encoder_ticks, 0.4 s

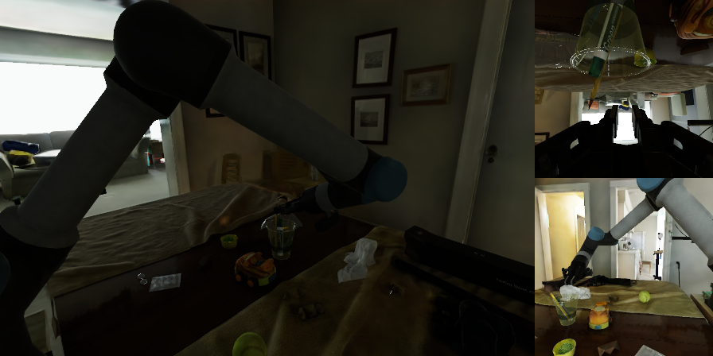R joints -203 -50 81 -72 -39 35, 641 80 176, -13 90 -42, -99 -14 2, 17. Camera 121 -455 477, 63 73 -26, 75 -66 -2
-263,1479,2971,1224,1601,2448,17

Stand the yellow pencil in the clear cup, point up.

-284,1442,2897,1342,1585,2428,59
